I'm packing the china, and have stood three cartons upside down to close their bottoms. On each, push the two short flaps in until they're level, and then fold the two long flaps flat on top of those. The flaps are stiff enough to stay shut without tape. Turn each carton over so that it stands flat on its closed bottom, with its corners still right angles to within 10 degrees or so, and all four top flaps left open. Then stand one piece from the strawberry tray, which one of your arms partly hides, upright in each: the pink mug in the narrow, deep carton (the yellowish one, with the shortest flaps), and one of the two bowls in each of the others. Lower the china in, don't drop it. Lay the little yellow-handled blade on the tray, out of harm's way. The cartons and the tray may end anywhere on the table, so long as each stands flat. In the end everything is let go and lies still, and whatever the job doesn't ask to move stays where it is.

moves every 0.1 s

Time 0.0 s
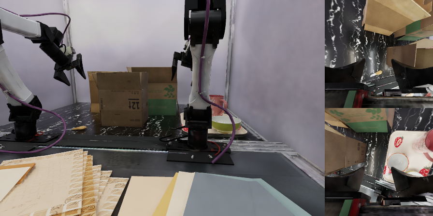C512 R523512455471575559595529509087 L396512478531568567593464493087

R486497505498500497470 L507499496497501504470
R473495510496501494470 L514499492493502508470
R473494510497501494479 L514498492493502508479
R471486514499500495460 L517490495495503508460
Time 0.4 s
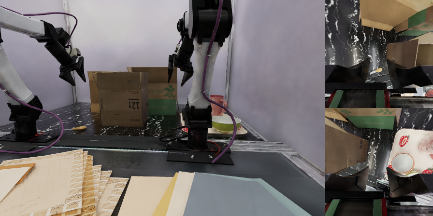C512 R516514456472580553596526513057 L400514476530573561595469491057

R472482515501501495460 L515486497497502507460
R470480517502499495468 L517484498498503506468
R462482516502497496480 L522484498498504506479
R466484514501498496483 L521485498498502505483
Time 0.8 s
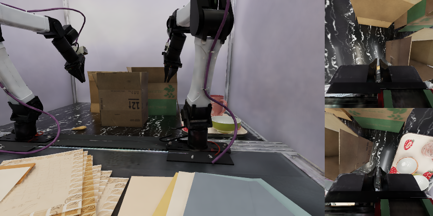C512 R504511459473582551596521517004 L406512474527578556596476486004

R468484514502499497493 L522486499499502505492
R477485512502500498500 L515488500500500503500
R481487509503500499500 L514489500500500502500
R483488508 L513489501501500501500
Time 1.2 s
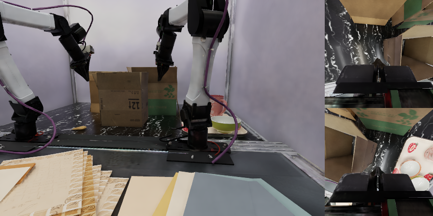C512 R497510461474583549596518520000 L412511473526580553596479483000

R481488507503499500500 L517488501
R482488507503499500500 L516489501502501499500
R485488508503499501500 L513489502
R488488507503500501500 L511489503502500499500
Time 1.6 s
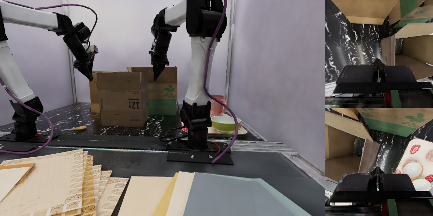C512 R492510462473584548596518522000 L416510472527581552596480481000

R488488507503499501500 L511488503
R487488506503499501500 L512489502502501499500
R487489506503499501500 L511489502
R489489506503500501500 L509489502
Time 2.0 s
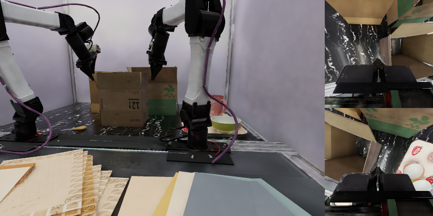C512 R490509463473584547595518524000 L419510472528581552596480479000

R493489505504500501500 L506489503
R495489505504501501500 L504490503
R496489505504501501500 L503490503
R496488505504501501500 L503490503
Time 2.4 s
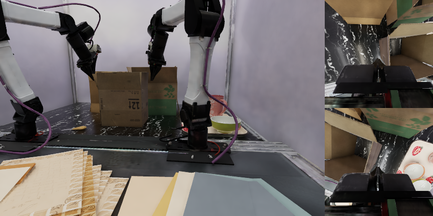C512 R489509463473584547595517524000 L420510472528581552596480479000

R496488505504501501500 L503490503
R496489505503500501500 L503491503
R498493504 L502495502
R499498502
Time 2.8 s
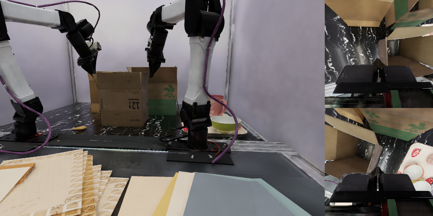C512 R488506464472582550595518524000 L420507473528579554596480480000

hold
R500502500
hold
hold
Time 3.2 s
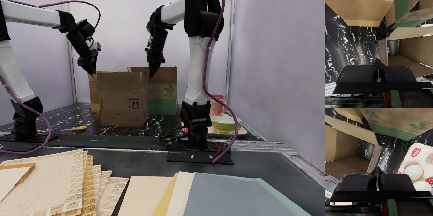C512 R488507464472582550595517524000 L420507473528580553596480480000

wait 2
R492501499499500499500 L511501497498500500500
R485502499498499499500 L522501493496499501500
R477502501497498499500 L533501492495500502500
R475502503497498499500 L537502493495500502500
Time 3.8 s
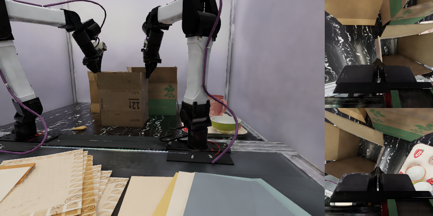C512 R483507464472583548595517526000 L427507471529581551595480478000

R471504506498499499500 L536505496495500502500
R466506507498498499500 L536508497496500501500
R466513506499498499500 L532514498496501501500
R469519506499498500500 L529520498497501501500
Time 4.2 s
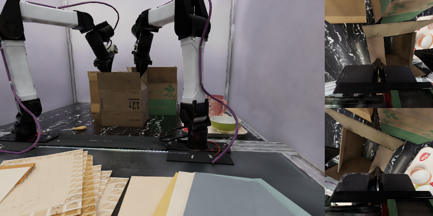C512 R473509466471585544594516530000 L439510470528584546595481476000

R478522505499498500500 L522521500497501501500
R483521507 L519520502
R490523505500499500500 L512520502499500500500
R494526502499499499500 L507521501499500501500
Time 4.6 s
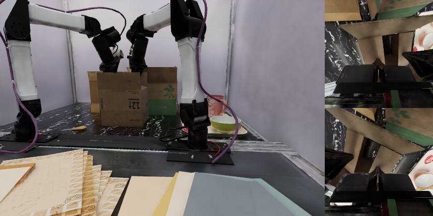C512 R467515466471586542594516532000 L445515469528586542595482475000

R497521500 L502519501
R498516501 L500516501
R499511501 L500512501
R499509501 L500510500
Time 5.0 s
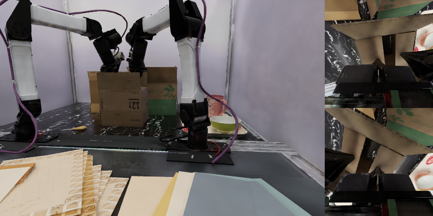C512 R467517466471586542593516532000 L446517469527587541595482475000

R504497497497501498500 L496497496498501502500
R508484492495503496500 L493482492496503504500
R505462485498508498500 L490463503498506501500
R502442479502512502500 L487449515500509497500
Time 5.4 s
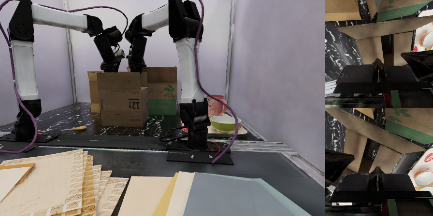C512 R467514466473587541594515530000 L446514469526587541595483474000

R496435468505515504500 L489447524502510497500
R494434460507516505500 L490450527502510499500
R493447456507516506500 L499461524502511501500
R494459455507515506500 L503472521501512501500
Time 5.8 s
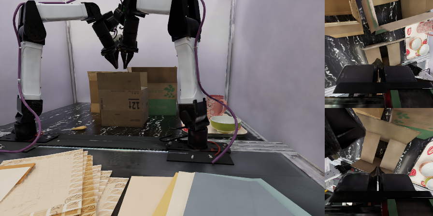C512 R459495455473582550596519521000 L446495481534582546592480467000

R498472459506515505500 L502480517501511502500
R495487464505513505500 L502486523502509501500
R492498468505512505500 L504490528503509500500
R492504472505510505500 L505494529503508499500
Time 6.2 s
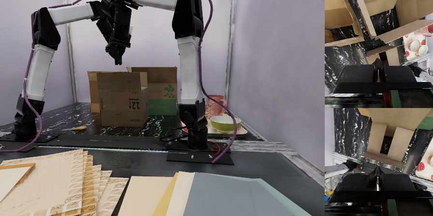C512 R454493441474580554596522515000 L449491490537580547590481460000

R493515483504508503500 L507507528502507500500
R493519495505507503500 L509517524500506501500
R495520502504506502500 L510520520500506501500
R497515506504505502500 L512519517500505500500
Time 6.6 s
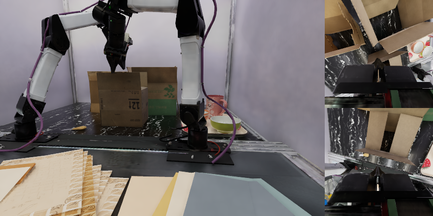C512 R451501437477580555597520512000 L452498497536582544589483458000

R498508508504503503500 L511515514501504499500
R500505510504503502500 L508512510501504499500
R502505509504502501500 L507512508500504499500
R504501509504502501500 L506509506500504499500
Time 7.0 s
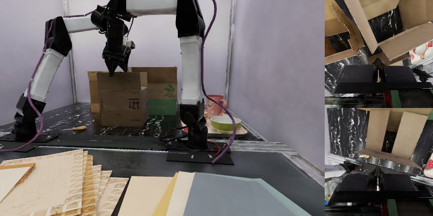C512 R450504438477579556597521511000 L454502499536583543589484457000

R506502508503502500500 L505509504499503499500
R507501508503503500500 L504510502499503500500
R508502508502503500500 L504511501498503500500
R509503508502503499500 L504511501498503500500
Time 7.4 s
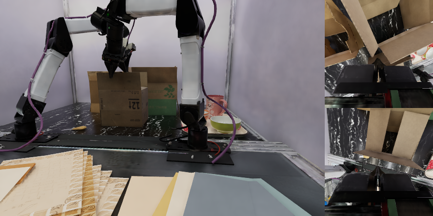C512 R449506438477579557597521511000 L454504500535583543589484457000

R509504509502503499500 L504511502498503500500
R509503508502502499500 L503510501498503500500
R508502507502502499500 L503508501499503500500
R508500506 L503505500499503500500
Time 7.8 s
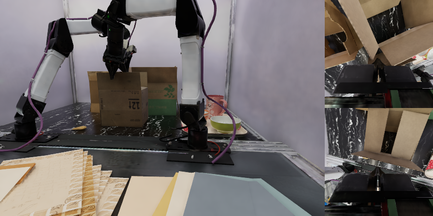C512 R450507439478579557597520510000 L455506500535584541589484457000

R507499506 L503503500500503499500
R507499506 L503502500500503499500
R507499506 L502501500500503499500
R507499505 L502499500500503499500
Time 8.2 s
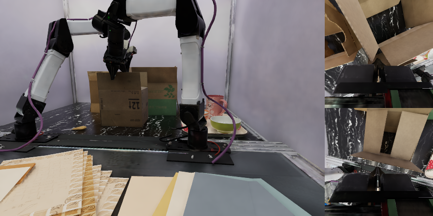C512 R451507440479579557598520509000 L455507500535584541589484456000

R505497503 L502499500
R503496501
R502496500
R501498500
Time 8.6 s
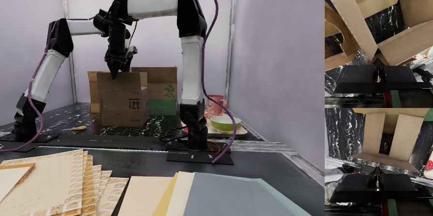C512 R452506441479578559598520508000 L455507500536584540588484454000

hold
hold
hold
hold
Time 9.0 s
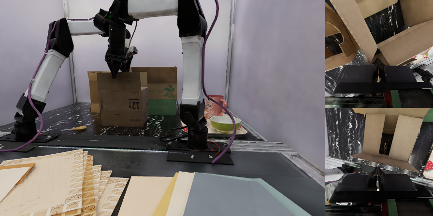C512 R452506441479578559598520509000 L455508500536584540588484454000

L500498500
L500498500
L500497500
L499497501
L499498501
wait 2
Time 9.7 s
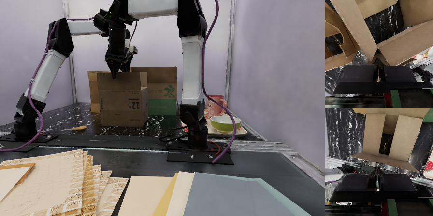C512 R452506441479578559598520509000 L456507500537584540587484454000

hold
R500502506498503502500 L499498487500501499500
R501502513496507504500 L499496475
R502502521494510505500 L497496462499503499500
R499502524493511507500 L497488454500504498500
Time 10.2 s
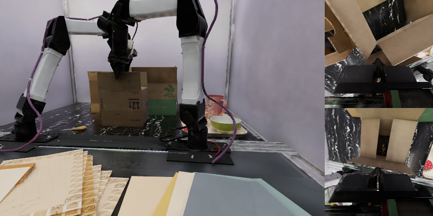C512 R454507446482579559598520502000 L455510494535586536587484453000

R496502528494511509500 L496486454501504496500
R497499531495511511500 L493491456501503496500
R499503533496512512500 L490504461500503496500
R499508533496513513500 L490514465499503497500
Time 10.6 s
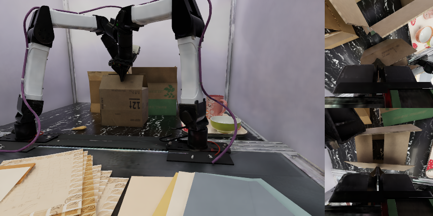C512 R458510455486581557596524489000 L452510482538585535584483449000

R496513526497511511500 L493520473499503497500
R494520519496510509500 L497521479499502498500
R494525509495507506500 L499520484499502498500
R495526505495506504500 L498519485498502499500
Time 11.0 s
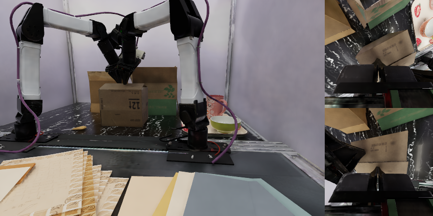C512 R459514461487581557594529480000 L450516476539586533583483447000

R495518502496504504500 L498511489
R494510501497503504500 L499503491
R493505501498502504500 L499500492
R493504500498502504500 L499500492
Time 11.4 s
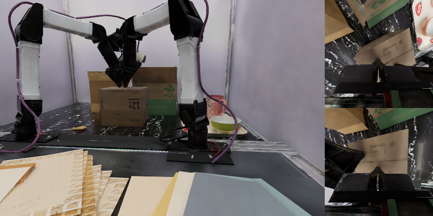C512 R460517462488582556593529477000 L450519475539586532583482447000

R495492499498500502500 L497489490498501500500
R497481498497499500500 L496477487498502501500
R501474501503493498500 L494472490500506498500
R504470503509487496500 L493469494502509495500
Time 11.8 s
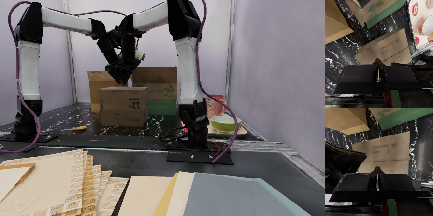C512 R458514463487582556593529479000 L451514474542585531581481445000

R513475501513482493500 L487478495503511494500
R517473501517479492500 L482481495503512494500
R519472501519478492500 L480482496504512494514
R518471504521477492500 L480486495504513494508
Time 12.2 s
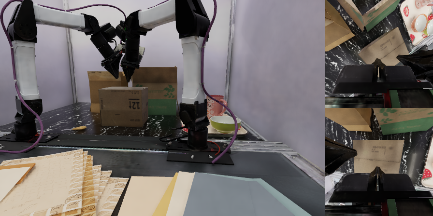C512 R463511462483578561597524497000 L447508475549581531575478438001

R517475506522477491500 L482492494503514495511
R516479506522477490500 L483496495503514494500
R515481506522476490500 L484498495503514494512
R513480506522476491500 L485498495504514493509
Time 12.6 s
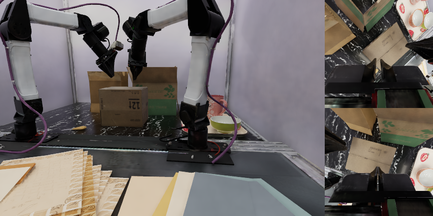C512 R470508462476568569597511523000 L441506474557577527566476429016

R512481505522476492500 L486496496505515492513
R510482504521475492500 L487496496506515492508
R508483504522474492500 L487498496506515492513
R506484504522474492500 L488499495506515492508
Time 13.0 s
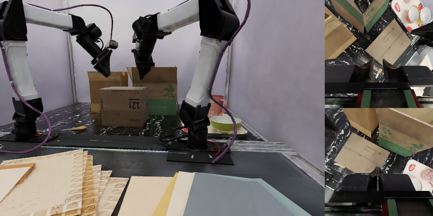C512 R477507462468559574591497542000 L436505474564572524557476421031

R505486503522474492500 L488501494506515492513
R504486502523474492500 L488501494506514491508
R504486502523474492500 L488502494506514491513
R504487502524473492500 L489502494506514491508
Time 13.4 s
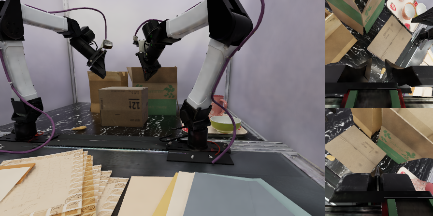C512 R482508462458552575579480558000 L431506474571567521547477415046

R502487502524473493500 L490503494506515491513
R501489501524473493500 L491505493506515491508
R498490500524473492500 L491506492506515491513
R497491499525473492500 L491507492506514490508
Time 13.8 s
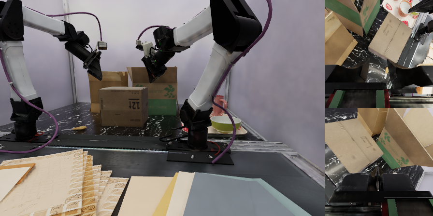C512 R486510462449545574566466567000 L428508475576562518538479410058

R497492499526473492500 L491507492506514490513
R497493499526473492500 L492508491506514490508
R496493499526473492500 L493508491506514490513
R493493498527472492500 L494510490506514490508
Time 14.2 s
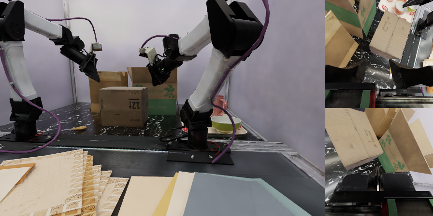C512 R490514462440538570549448570000 L424511475582556514528483405072

R492495497527472492500 L495513489505513490513
R492496496527472492500 L496516488503513490508
R491496496528473492500 L498518488502512490507
R491496495528473491500 L499518489502512489500
